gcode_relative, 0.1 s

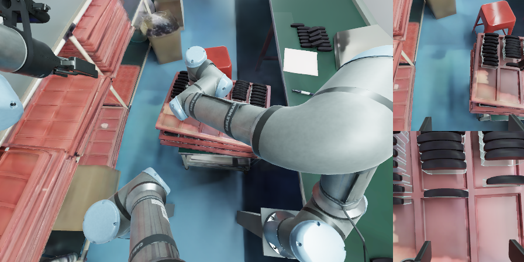R 566 57 294, 12 -3 -99, -19 -98 0, 87. L 375 364 671, 48 0 -88, 0 -100 -1, 87. Camera 77 1 1010, 40 8 -91, 9 -99 -5

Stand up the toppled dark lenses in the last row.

T1 G91 G1 X0.4 Y0.2 Z-0.3 A0.0 B0.0 C0.0 S87.6
T2 G91 G1 X0.0 Y0.0 Z0.0 A0.0 B0.0 C0.0 S87.6
